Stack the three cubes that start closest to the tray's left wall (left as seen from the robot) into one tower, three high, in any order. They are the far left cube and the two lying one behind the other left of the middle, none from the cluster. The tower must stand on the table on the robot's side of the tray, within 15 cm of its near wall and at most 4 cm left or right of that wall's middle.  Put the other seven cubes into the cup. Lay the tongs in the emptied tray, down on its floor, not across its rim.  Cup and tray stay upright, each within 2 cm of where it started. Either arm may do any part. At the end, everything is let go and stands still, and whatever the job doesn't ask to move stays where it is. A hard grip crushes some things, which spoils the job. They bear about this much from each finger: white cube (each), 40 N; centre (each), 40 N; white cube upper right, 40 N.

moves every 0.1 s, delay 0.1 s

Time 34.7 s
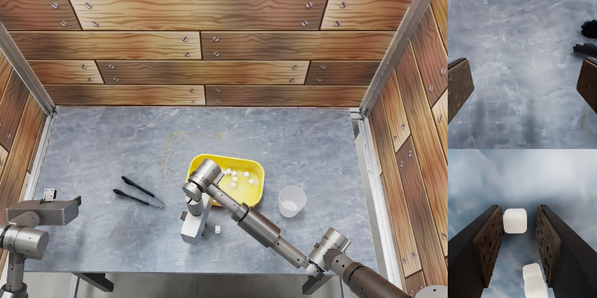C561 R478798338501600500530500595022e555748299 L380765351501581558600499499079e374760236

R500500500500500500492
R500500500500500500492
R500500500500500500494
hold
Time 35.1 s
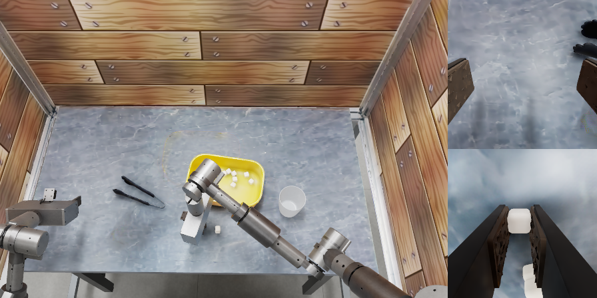C561 R478798338501600500530500595014e555748299 L380765351501581558600499499079e374760236

hold
R500493500500499500495
R500485500500498500506
R507472499500491500500
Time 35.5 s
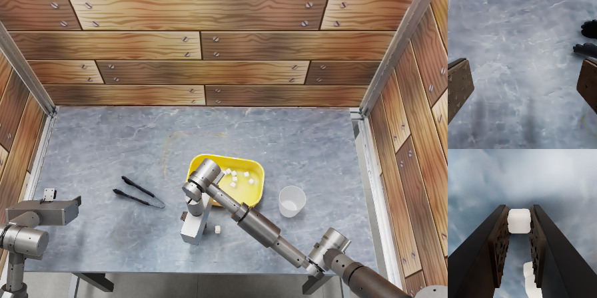C561 R478797338501600500529500596014e555747300 L380765351501581558600499499079e374760236

R513462500500484501500
R525473501500481500500
R535487500500481500500
R528501500500487500500
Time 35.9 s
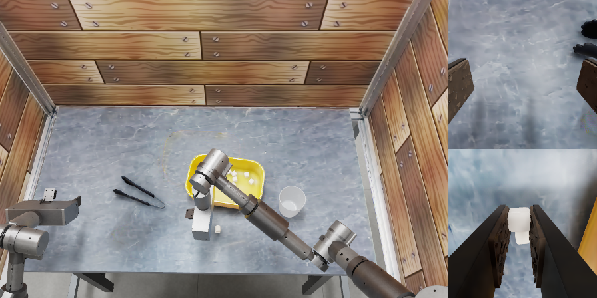C561 R487784337500600500502500600013e560747304 L380765351501581558600499499079e374760236

R516509500500493500500
R507507500e504506493
R502502500e499503494
hold
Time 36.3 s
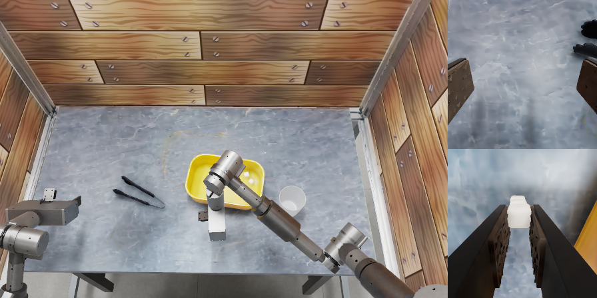C561 R492787338501600500496500600014e566749304 L380765351501581558600499499079e374760236

hold
hold
R502503500
R504507499
R504508499
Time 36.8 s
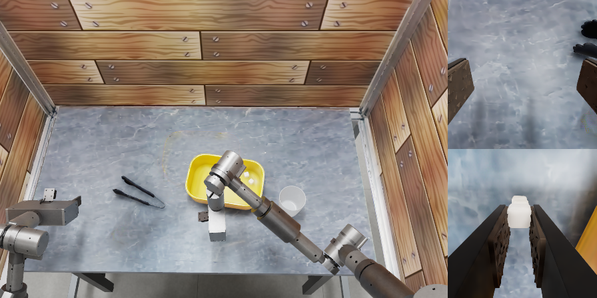C561 R492787337501600499496501600014e566750303 L380765351501581558600499499079e374760236

R502508500
R501506500
R500505500
R500503500500500500520
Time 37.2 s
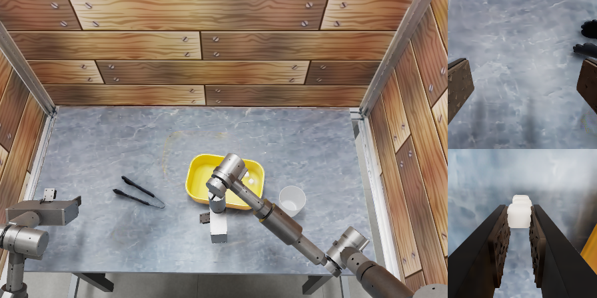C561 R493790337500600499496501600014e567751302 L380765351501581558600499499079e374760236

R500501500500500500520
R500500500500500500507
hold
hold
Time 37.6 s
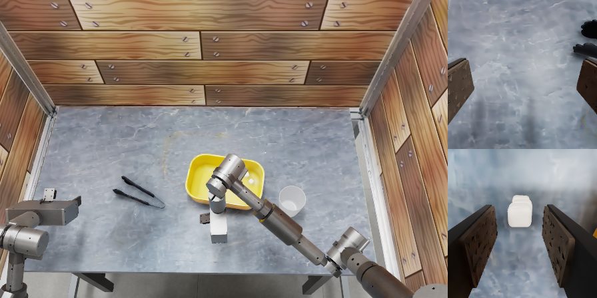C561 R493790337500600499496501600034e567751302 L380765351501581558600499499079e374760236

hold
R500494500
R500488500
R501477506501510500500
R502468511501519500500
R506473526500530500500
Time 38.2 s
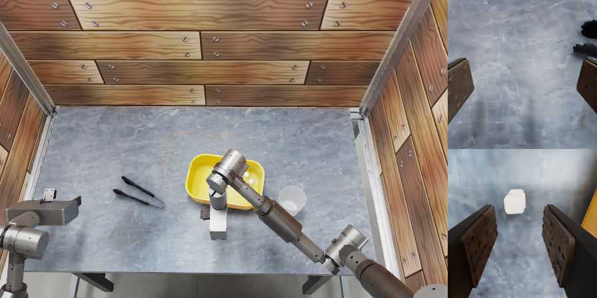C561 R494782339501600500510500600034e565749304 L380765351501581558600499499079e374760236

R510481539500540500500
R512492548500543500500
R513501552500543500500e487489506
R514508555500541500500e488488508
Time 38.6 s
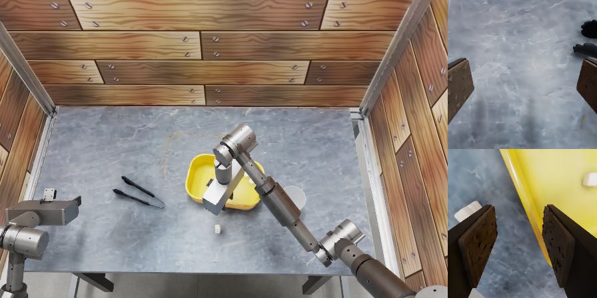C561 R498778356501600500560499580034e561745307 L380765351501581558600499499079e374760236

R514512556500540501500
R512516548500536500500
R511520540500531500500
R506518523500520500500
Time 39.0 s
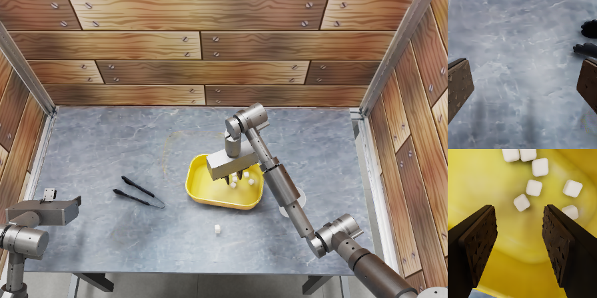C561 R504784377501600500594500535034e557740311 L380765351501581558600499499079e374760236

R502515509500512500500
R501507502500506500500
R500502500
hold
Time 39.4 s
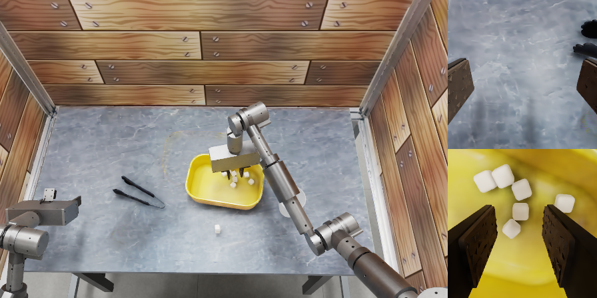C561 R505788381501600500598499520034e557739312 L380765351501581558600499499079e374760236

hold
R500506500
R501512500
R501516500
R501516500500501500500
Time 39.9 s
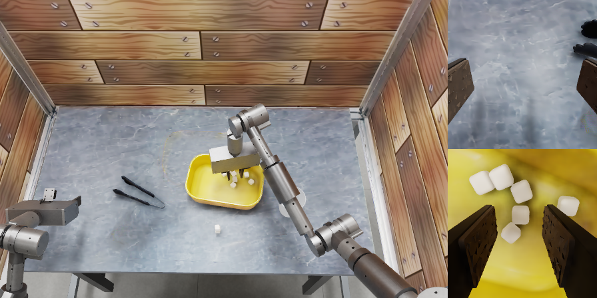C561 R505791382501600500598499519034e557739311 L380765351501581558600499499079e374760236

R500514499
R500512499
R500507500500500500495
R500502500500500500495
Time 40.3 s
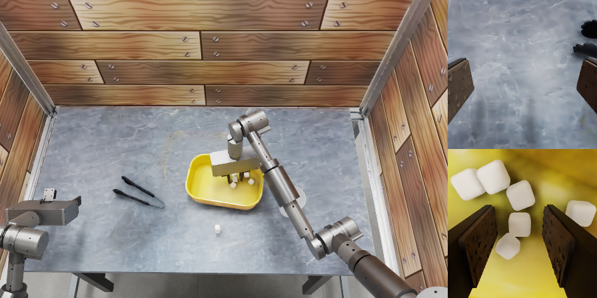C561 R505797381501600500598499519032e557741310 L380765351501581558600499499079e374760236

R500500500500500500492
R500500500500500500492
R500500500500500500492
R500500500500500500492
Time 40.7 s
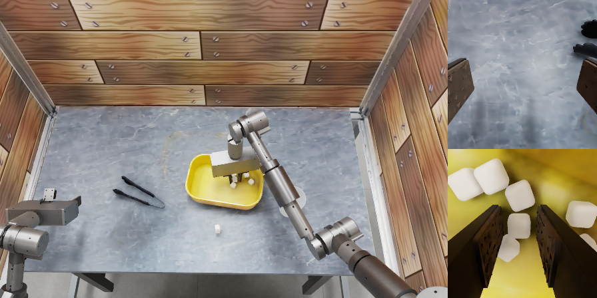C561 R506797381501600500598499519021e558741310 L380765351501581558600499499079e374760236

R500500500500500500492
R500500500500500500492
R500500500500500500494
hold
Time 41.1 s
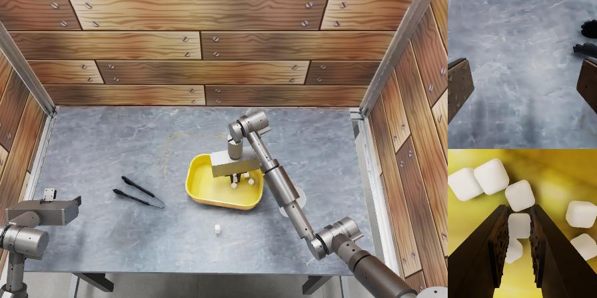C561 R506797381501600500598499519014e558741310 L380765351501581558600499499079e374760236

hold
R500494500500500500495
R500487500500500500506
R503473498
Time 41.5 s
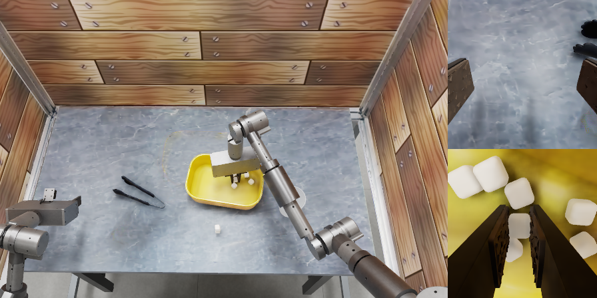C561 R506795381501600500598499519014e558741310 L380765351501581558600499499079e374760236

R507461496500501500500
R523460487500502500500
R537463479500503500500
R548473473500504500500
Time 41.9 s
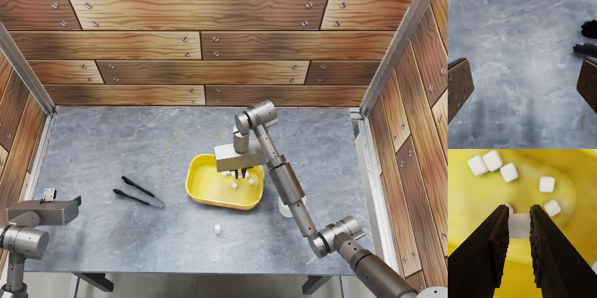C561 R511780377501600500599499517014e560741310 L380765351501581558600499499079e374760236

R551480471500503500500
R553486470499502500500
R554488469500502500500
R549491472500503500500
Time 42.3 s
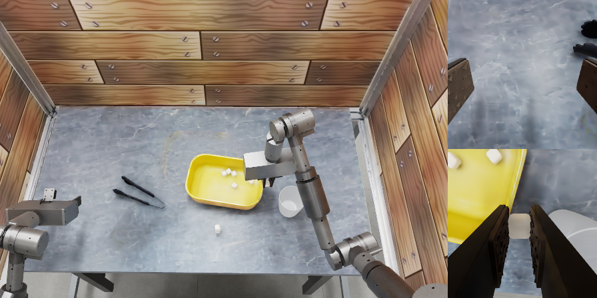C561 R532772364500600500599500513014e571749304 L380765351501581558600499499079e374760236

R544493475
R529497484
R518502490500501500500
R508502495
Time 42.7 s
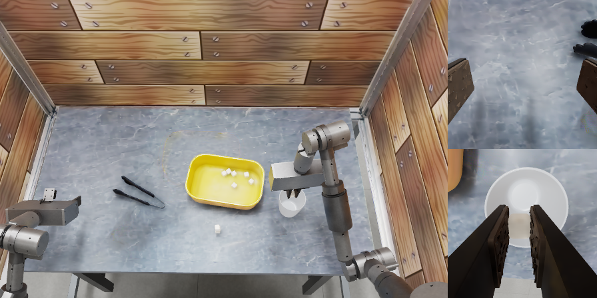C561 R548769355500600500599500511014e580754298 L380765351501581558600499499079e374760236

R502501498
hold
hold
R501506501
R501513501
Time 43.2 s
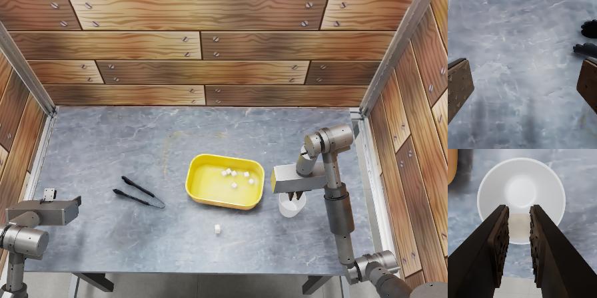C561 R549770355500600500599500510014e581755296 L380765351501581558600499499079e374760236

R501524500
R500532500
R500535499
R500536499
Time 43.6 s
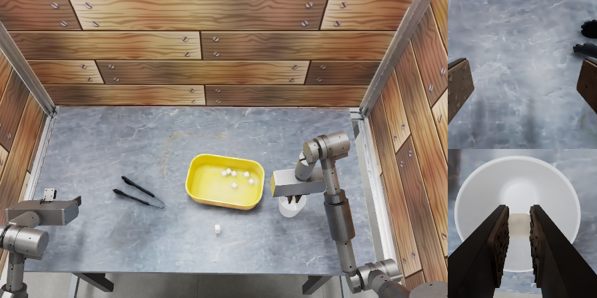C561 R549780355500600500599500510014e583758291 L380765351501581558600499499079e374760236

R501528499
R501520499
R500510499500501500514
R500503499500501500513
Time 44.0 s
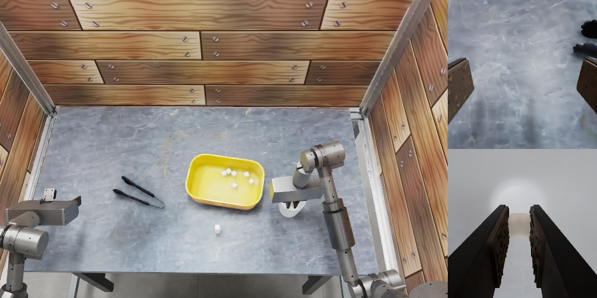C561 R549790355500600500599500510018e584760286 L380765351501581558600499499079e374760236

hold
hold
hold
hold
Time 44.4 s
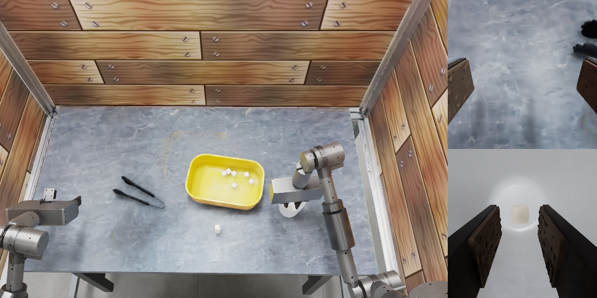C561 R549791355500600500600500510027e584760286 L380765351501581558600499499079e374760236

R500492500
R500485500
R499470501
R500458501
R495456503500495500500
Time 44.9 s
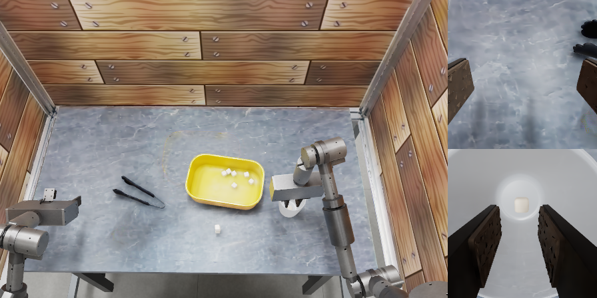C561 R549780355500600499599500510027e582757291 L380765351501581558600499499079e374760236

R489459505500490500500
R471473514501481500500
R454487521501474500500
R444501524500473500500
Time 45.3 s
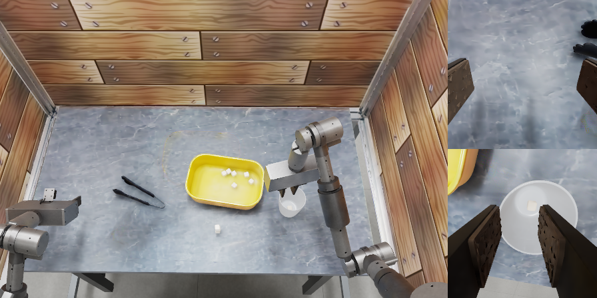C561 R541769359501600499595500530027e579752302 L380765351501581558600499499079e374760236

R441511526500473500500
R441519525500473500500
R442524525500473500500
R453531520500477500500
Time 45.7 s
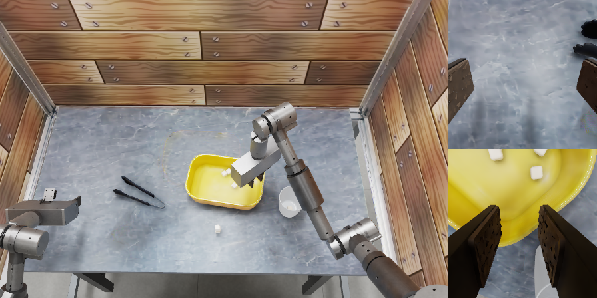C561 R517775370501600499576500565027e569744311 L380765351501581558600499499079e374760236

R463535515500481500500
R480528508500487500500
R492519503500493500500
R498510501
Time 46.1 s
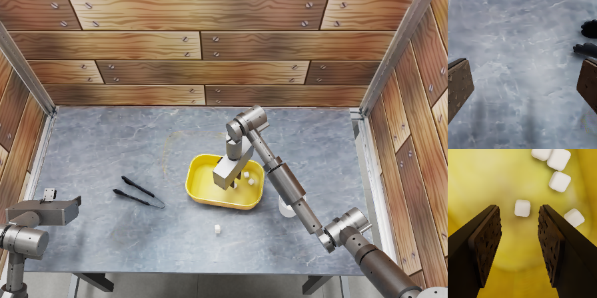C561 R504787375500600499557500582027e564740314 L380765351501581558600499499079e374760236

R500503500e497502496
Re497502496
hold
hold
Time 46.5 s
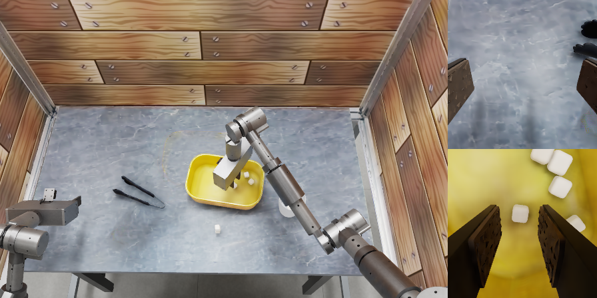C561 R504789376501600500556500583027e563741313 L380765351501581558600499499079e374760236

hold
R501506499500506500500
R503512498500511500500
R503515497500509500500
R502516498500506500500
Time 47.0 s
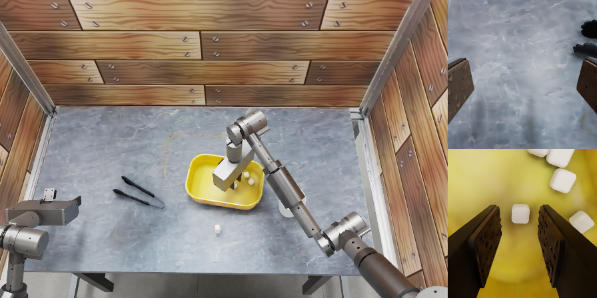C561 R505792375501600499564500577027e563742312 L380765351501581558600499499079e374760236

R501515499
R500512500
R500507500500500500495
R500502500500500500495
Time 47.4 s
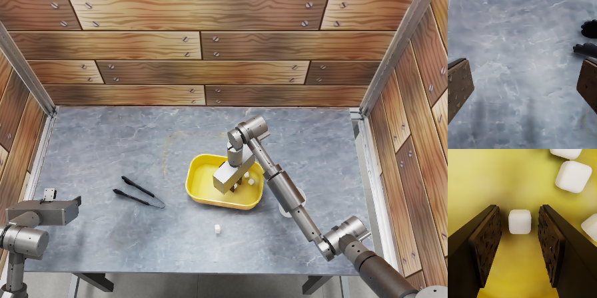C561 R505797375500600500567500575026e563743310 L380765351501581558600499499079e374760236

R500500500500500500492
R500500500500500500492e496501496
R500500500500500500492e496501496
R500500499500500500493
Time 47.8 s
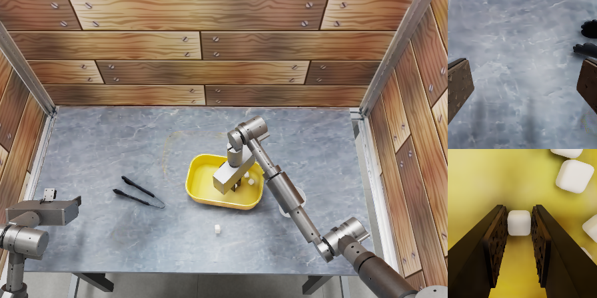C561 R505797375501600500567500574016e563744309 L380765351501581558600499499079e374760236

R500500500500500500495
hold
hold
R501500500500500500506
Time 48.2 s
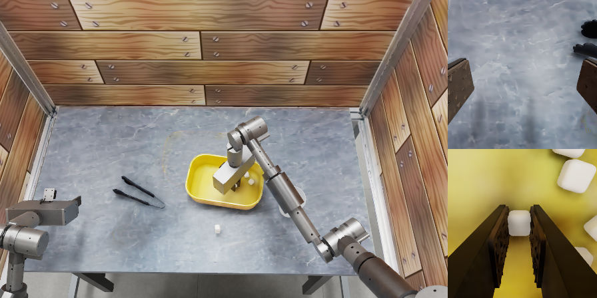C561 R505797375501600500567500574014e562744309 L380765351501581558600499499079e374760236

hold
hold
hold
R500493500
R500486500
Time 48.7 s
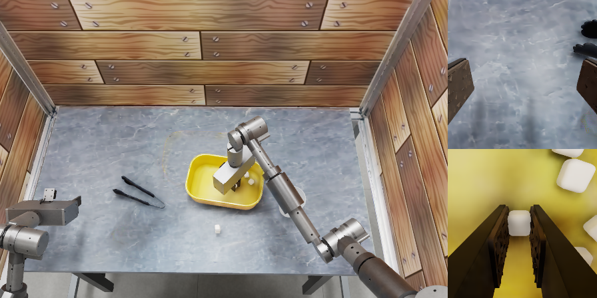C561 R505797375501600500567500574014e562744309 L380765351501581558600499499079e374760236

R500472500
R500461500
R503455499501503500500
R507453498500507500500
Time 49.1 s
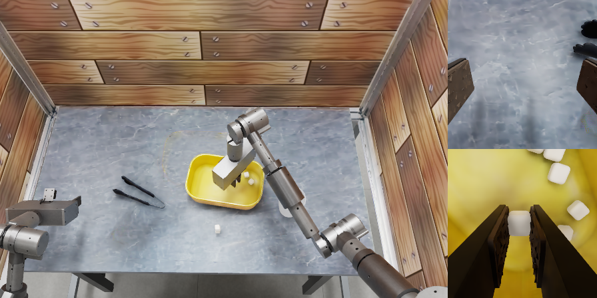C561 R505785374501600499567500574014e562742311 L380765351501581558600499499079e374760236

R526458490500515500500
R542464484500521500500
R554477479500522500500
R558484477500522500500e520521480
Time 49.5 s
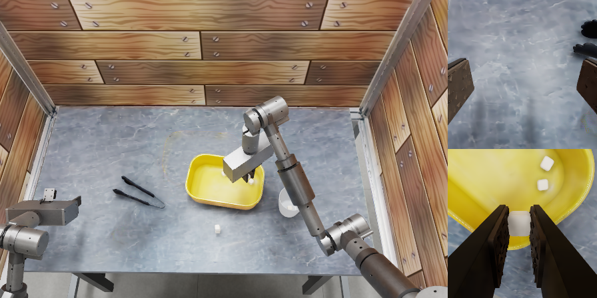C561 R517768369500600500582500557014e565742311 L380765351501581558600499499079e374760236

R560494475500524500500e521523476
R559500475500525500500
R549514480500522500500
R538526485500519500500
